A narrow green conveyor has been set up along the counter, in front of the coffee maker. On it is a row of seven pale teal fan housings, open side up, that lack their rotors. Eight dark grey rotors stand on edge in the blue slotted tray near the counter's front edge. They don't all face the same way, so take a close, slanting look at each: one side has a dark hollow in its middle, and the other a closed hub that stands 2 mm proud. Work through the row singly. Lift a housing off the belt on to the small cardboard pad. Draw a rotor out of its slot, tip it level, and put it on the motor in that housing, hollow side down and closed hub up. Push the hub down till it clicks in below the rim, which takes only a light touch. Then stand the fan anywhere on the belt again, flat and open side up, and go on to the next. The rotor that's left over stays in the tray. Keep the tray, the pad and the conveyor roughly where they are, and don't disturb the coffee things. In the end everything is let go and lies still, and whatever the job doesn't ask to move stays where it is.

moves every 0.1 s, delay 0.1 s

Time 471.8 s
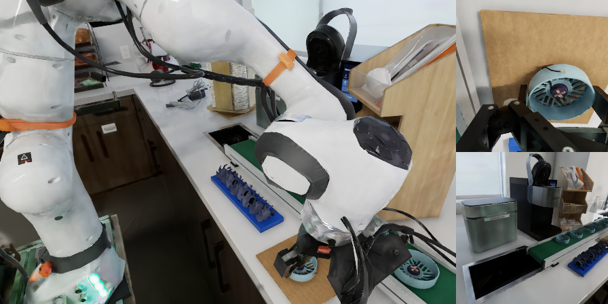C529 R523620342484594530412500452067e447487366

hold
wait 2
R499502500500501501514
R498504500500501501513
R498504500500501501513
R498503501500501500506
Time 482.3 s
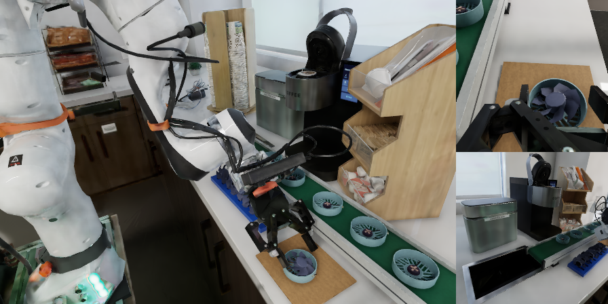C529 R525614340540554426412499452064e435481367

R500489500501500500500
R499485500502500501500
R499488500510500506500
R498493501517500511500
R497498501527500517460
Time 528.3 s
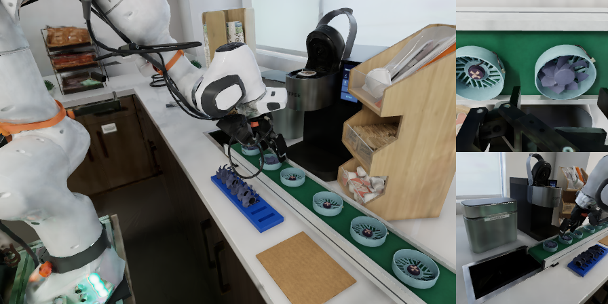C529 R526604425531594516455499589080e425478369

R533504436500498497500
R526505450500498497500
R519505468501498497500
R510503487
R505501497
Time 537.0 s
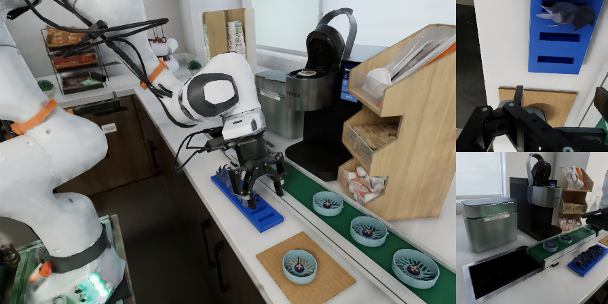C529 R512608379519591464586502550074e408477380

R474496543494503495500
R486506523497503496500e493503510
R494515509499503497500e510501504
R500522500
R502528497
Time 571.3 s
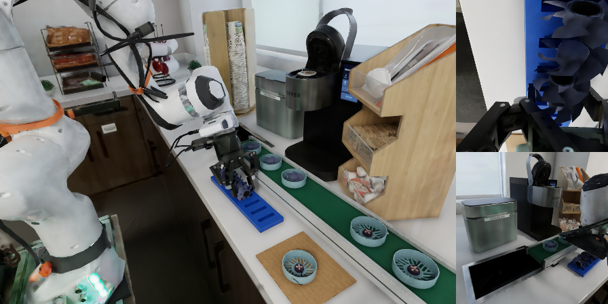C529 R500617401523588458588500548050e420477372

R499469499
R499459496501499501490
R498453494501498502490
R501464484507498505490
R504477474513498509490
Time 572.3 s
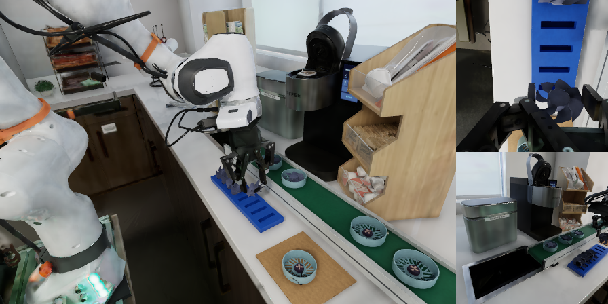C529 R507602384506599490588499547050e406475364

R525516452538496520490
R529516453538496521490
R533517452538496521490
R537519449537497522490
R539520446538497522490
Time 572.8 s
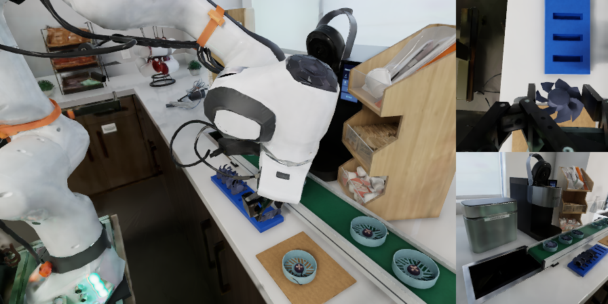C529 R512603363484591538588496547050e424478356

R538522449535497521490
R537523452533497520490
R530523464526497516490
R524521475520497512490e567565472
R516519488512497509490e546548484
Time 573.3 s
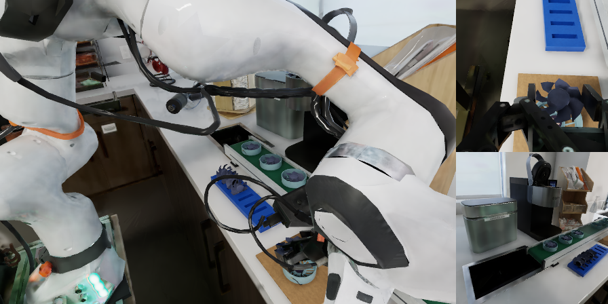C529 R521606344466564569589497546050e456494344

R509516497507497507490
R505514501504498505490
R501513502503499504490
R500512501503499504490
R499511501502499504490
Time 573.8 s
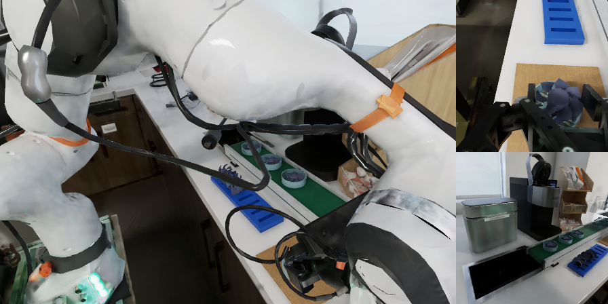C529 R523611342462557573588499548050e464503340

R500509501502499503490
R500508501502500503490
R500507501502500503490
R500506501502500502490
R500507501502500502490
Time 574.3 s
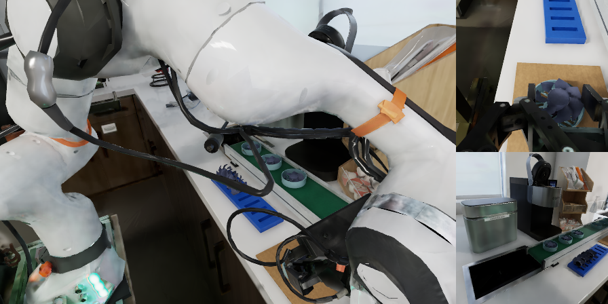C529 R523612343461556573588499548050e465504340

R500506500
R500505500
R500503500
hold
hold
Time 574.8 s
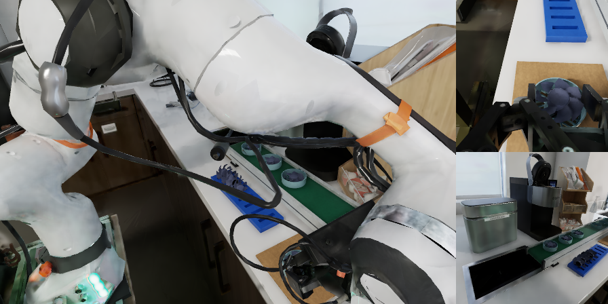C529 R523614343460554574588500548050e467506340

hold
hold
hold
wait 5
R499499501500500500514
R498500502500500500514
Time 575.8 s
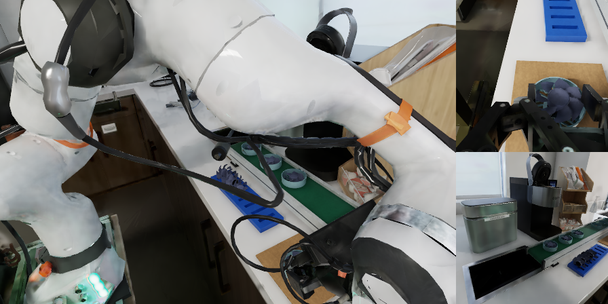C529 R523614343460554574588500548050e467507340

R498500502500500500514
R498500502500500500507
R498497502
R498494502
R498489502499500500500
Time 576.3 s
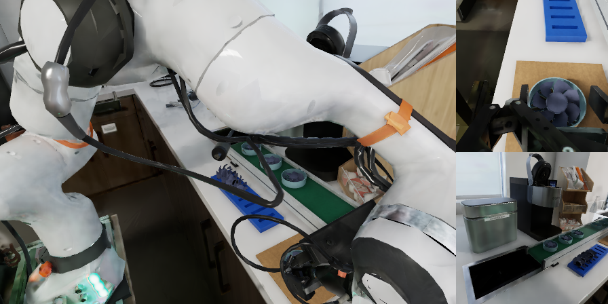C529 R523613343460554574588500548064e467506340

R499484501498500499500
R499487501490500495500
R498491500482500491500
R497497499472500486460
R495499500465501484460
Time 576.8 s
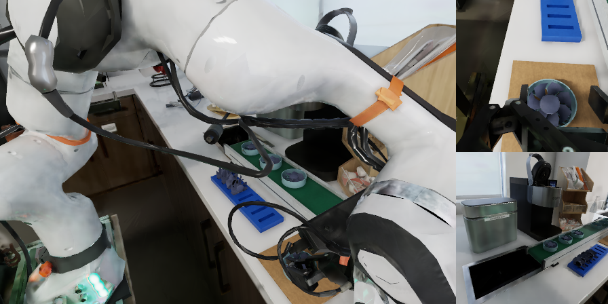C529 R525611342464563569588498548062e463501343

R493499501461501482460
R491498501460501480460
R490498501461501479467
R489498500462501479476
R490497499467501481486
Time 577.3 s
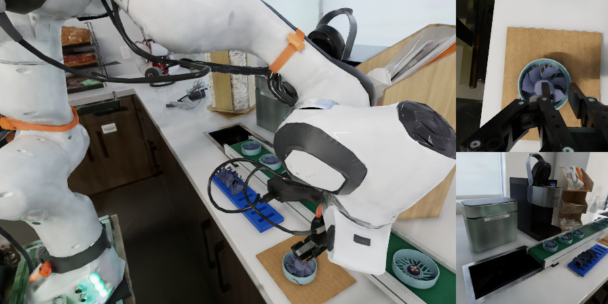C529 R527612341482594530587501549018e445485354

R491497499471501482500
R494497500481501487500
R495498500489501491500
R498500500495501495500
R500503498497501496500
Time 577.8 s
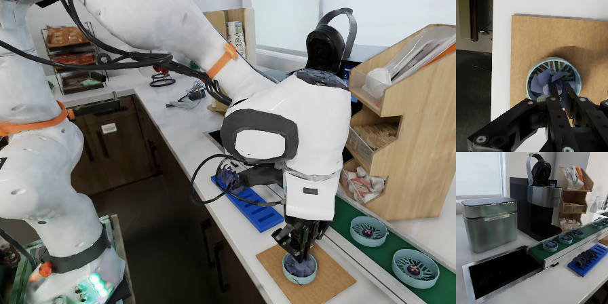C529 R524613342497600503587502549008e431479357

R501506498497501497500
R501507498497500497500
R500508499497500498500
R500510499497500498500
R500509499497500498500
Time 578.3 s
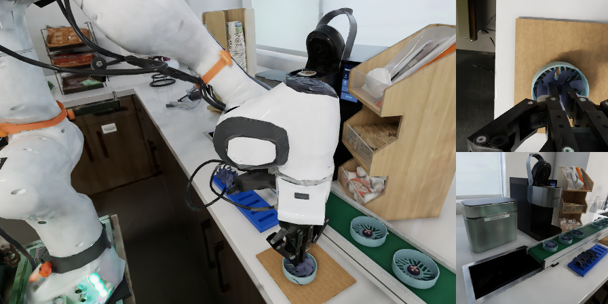C529 R522615342498600502588501548008e430479357

R500509499497500498500
R502506499498500498500
R504504499
R504504499
R504504499
R505498499
R506492498
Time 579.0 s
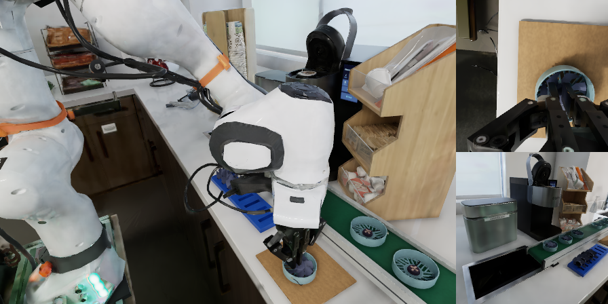C529 R521617342499600502588500548008e430479357

R507485498
R509479498
R509480498494500497540
R509484498491501495540
R509491498485501491540
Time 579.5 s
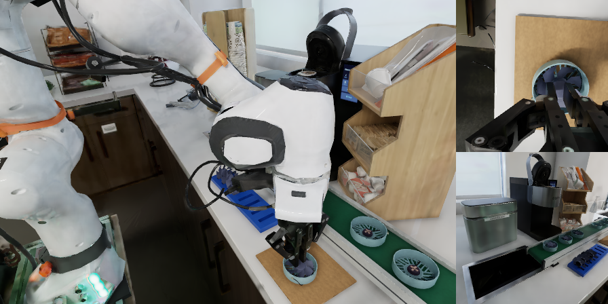C529 R523614341500600499588500548016e429478356

R509497499481501486540
R508500501480500484540
R506501503481500483540
R505498503486500487535
R504496502491501490526
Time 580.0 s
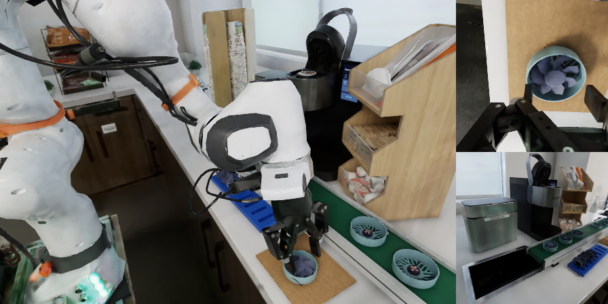C529 R526615339515596475587499548061e428478357

R504493500496501494517
R505492499498500495508
R505492499499500497500
R504493499499500497500
R504493500
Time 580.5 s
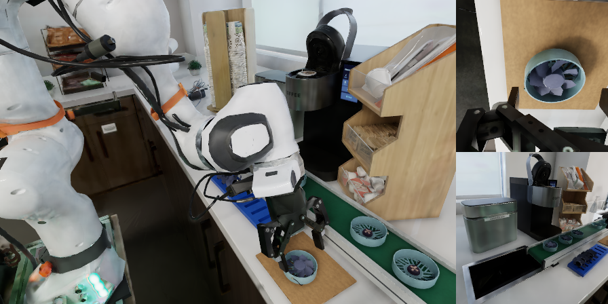C529 R526615340519593469588497548083e427478357

R503494500
R502496500
R501498500
hold
hold
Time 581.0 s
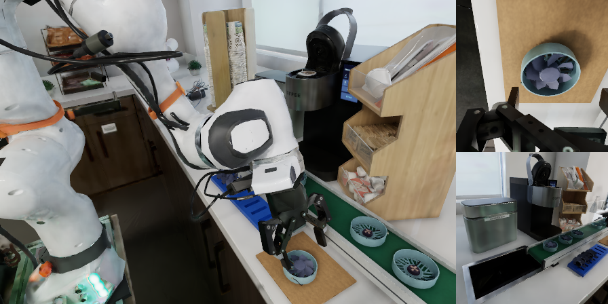C529 R527613340522593469588496548083e426478357

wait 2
R499502500
R498503500
R496509500501500502500
R494514500501500503500
R493518500501500504500
R494521501501500505500
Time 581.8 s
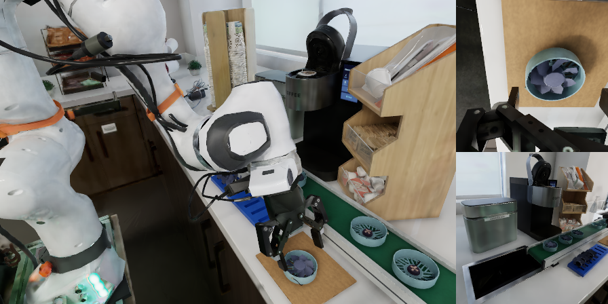C529 R525615340520593469588497548083e427478357

R496519501501499505500
R499516501501499504500
R501512501501500503500
R503508500
R504506500
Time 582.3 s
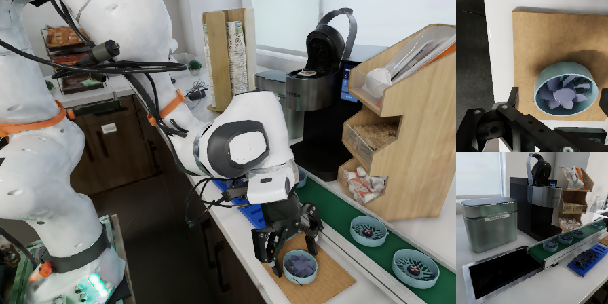C529 R523619340517593469588499548083e429478357

R504505500
R504505500
R504505500
R505503500
R504502500
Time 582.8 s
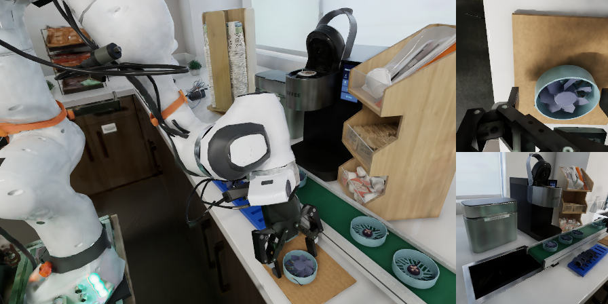C529 R523620340516594470588500547083e430479357

R503501500500499500460
R501500500500499500460
R500500500500499500460
R499499500500500500460
R499494500500500500460
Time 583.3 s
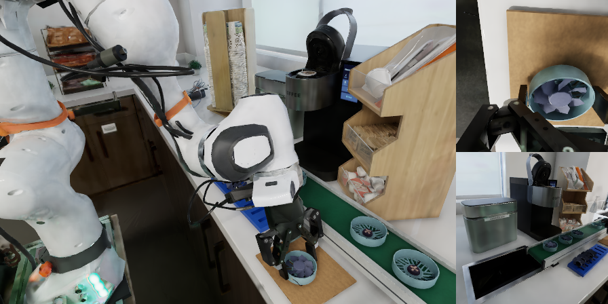C529 R524621340516594470588500548067e431479357

R499488500500500500460
R499466500500500500460
R498444500
R498431503499495500490
R497426507499491500490
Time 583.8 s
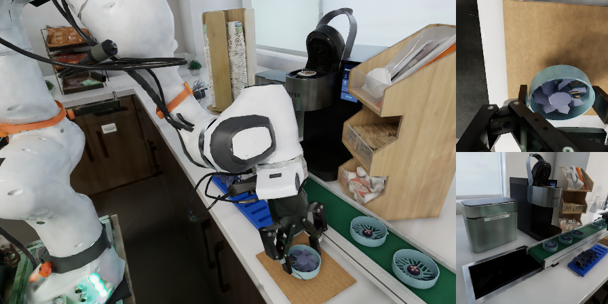C529 R526614340516594471587500549067e427478357

R502445521499474500490
R507465532499460500490
R512485542499448501490
R514497544500444501490
R509501532500457501490
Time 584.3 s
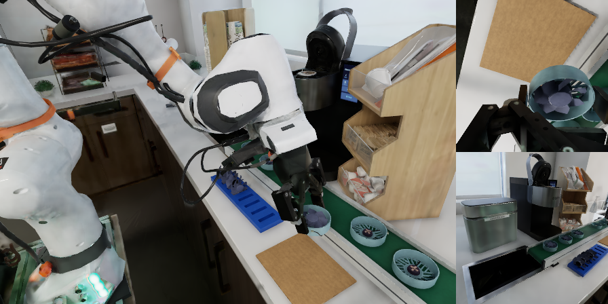C529 R532597350528594480559500581067e415475356

R511502529500459501490
R509503522500467500490
R511503526500464500490
R511503522499468500490
R514502525499466500490
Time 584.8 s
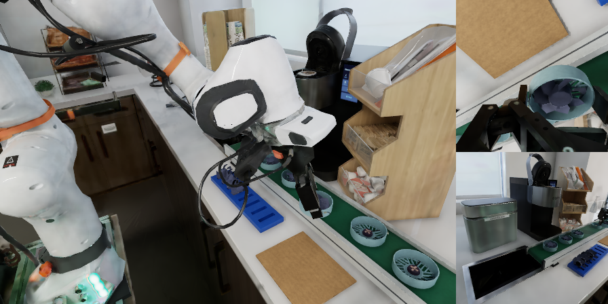C529 R537597361533594496512499599067e418476356

R514501522499470500490
R517500524499466500490
R516500521499470500490
R518505521499472499490
R520510521499474500490
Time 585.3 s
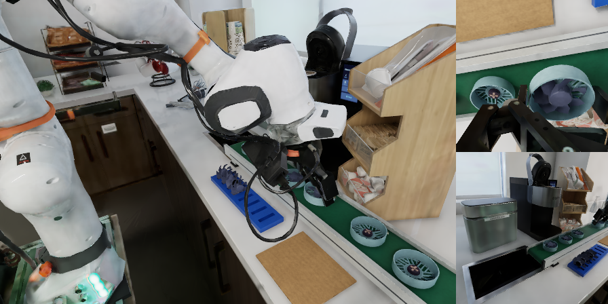C529 R542598370534594510472500596067e423477358

R522521518499482499490
R525530514499489499490
R519530508498495500490
R513525504498498501490
R507518503
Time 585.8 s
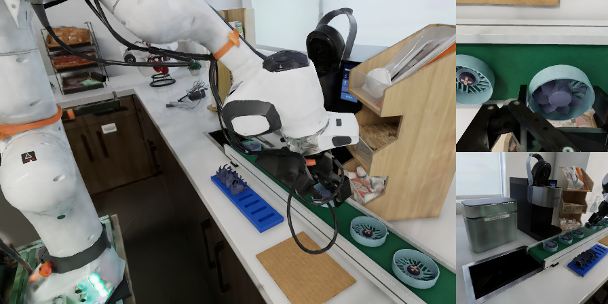C529 R548605375532593517455500589067e432479365

R504511502499499501490
R502506502
R502503502
R502500502
R502499502
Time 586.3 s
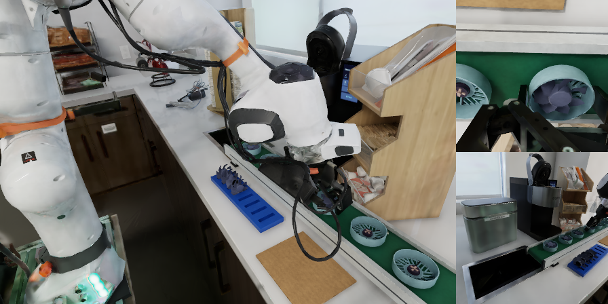C529 R548610375530594516454500589067e436481368

R502498502
R502499502
R502499502
R501499501
hold
hold
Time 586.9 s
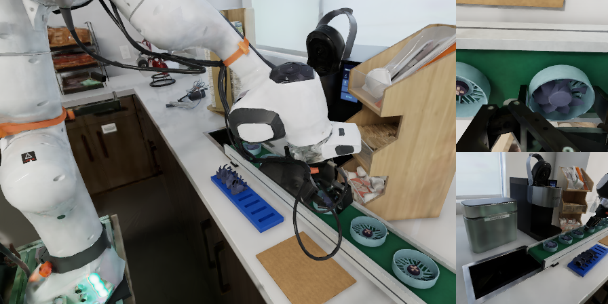C529 R549610376531594516454500589067e437481368

hold
R500501500500501501514
R499503500500501501513
R499503500500501501513
R499503500500501501506
hold
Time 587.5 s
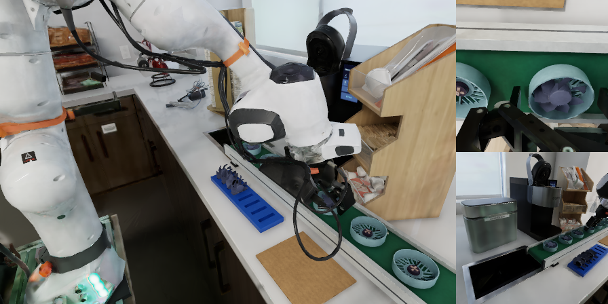C529 R549610375530594516454500589080e437482368

hold
R500494501
R500487501
R502476497
R502467493
R510473475501500500500
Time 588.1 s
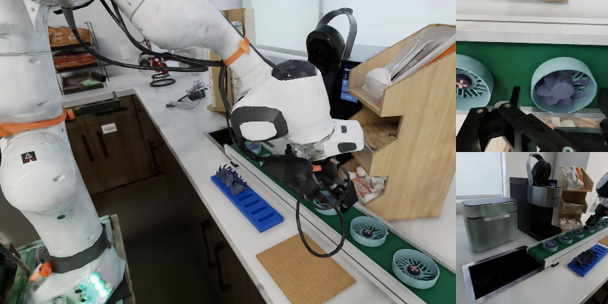C529 R551608375531594515454502589080e437482368

R518483457
R525495442501500500500
R531504434500500500500
R527508448
R521509465499498501500
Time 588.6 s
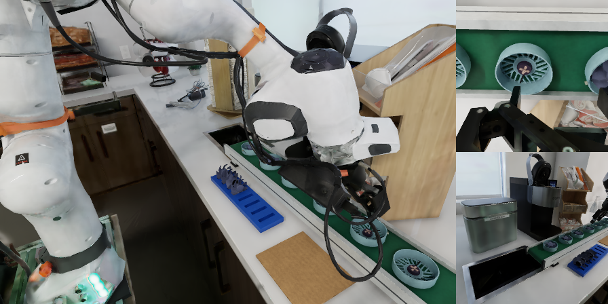C529 R559602358535593515456502590080e439482365

R513507485
R507504497
R503502501
hold
R498499502
